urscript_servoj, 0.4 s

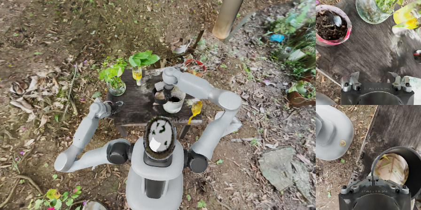R joints -114 -68 99 93 38 -32 -78, 437 -11 307, 3 4 -100, 87 49 4, 3. L joints 89 -26 -67 -126 -163 21 -69, 391 323 184, 50 -30 -82, 59 -57 57, 71. Camera -169 3 1377, 46 3 -89, 11 -99 2
servoj([-1.9873, -1.1797, 1.7228, 1.6222, 0.6575, -0.5566, -1.3683]) # right
rq_move(248) # right
servoj([1.5598, -0.4474, -1.1648, -2.1997, -2.8374, 0.3666, -1.2056]) # left
rq_move(75) # left

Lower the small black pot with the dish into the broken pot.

servoj([-1.9164, -1.1657, 1.5709, 1.5196, 0.7328, -0.5198, -1.3758]) # right
rq_move(255) # right
rq_move(79) # left
